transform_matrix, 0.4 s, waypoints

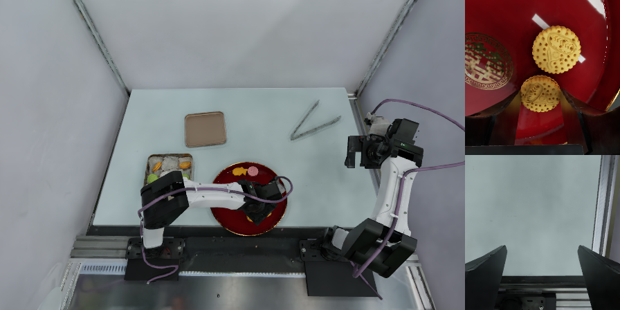R 254 -399 201, 56 0 -83, 1 -100 0, 85. L 127 -47 28, 23 -23 -95, -75 -67 -2, 47. Camera -169 6 959, 51 3 -86, 2 -100 -2
right matrix: 0.826 0.007 0.564 0.254 0.005 -1.000 0.005 -0.399 0.564 -0.001 -0.826 0.201; gripper: 0.085
left matrix: 0.625 -0.746 0.229 0.127 -0.711 -0.666 -0.227 -0.047 0.321 -0.020 -0.947 0.028; gripper: 0.047

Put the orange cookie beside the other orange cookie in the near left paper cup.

right matrix: 0.826 0.007 0.563 0.254 0.004 -1.000 0.006 -0.399 0.563 -0.003 -0.826 0.201
left matrix: 0.688 -0.673 0.273 0.143 -0.643 -0.739 -0.202 0.010 0.338 -0.037 -0.940 0.097; gripper: 0.036
